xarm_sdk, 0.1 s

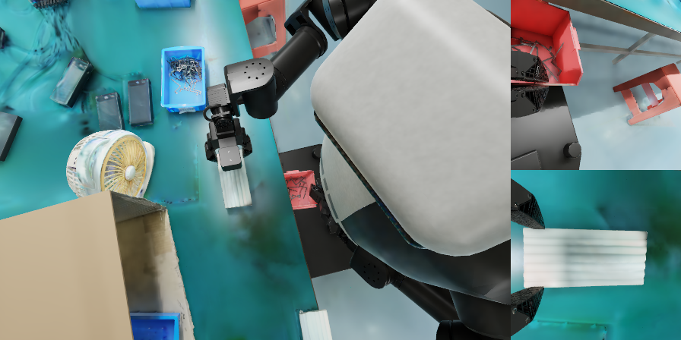R 261 -187 37, 5 23 -97, 100 -5 4, 73. L 14 -60 -80, 19 -73 -65, -91 11 -39, 3. Camera 237 34 872, -5 -20 -98, -97 23 0
right.set_servo_cartesian([261.1, -187.5, 37.4, 177.4, -13.3, 87.9])
right.set_gripper_position(675)
left.set_servo_cartesian([14.1, -59.8, -80.1, -149.4, -40.4, -118.0])
left.set_gripper_position(25)

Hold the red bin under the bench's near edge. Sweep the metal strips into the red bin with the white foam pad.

right.set_servo_cartesian([266.0, -186.4, 39.2, 177.6, -13.6, 87.9])
right.set_gripper_position(458)
left.set_servo_cartesian([14.0, -60.0, -80.1, -149.4, -40.4, -118.0])
left.set_gripper_position(0)
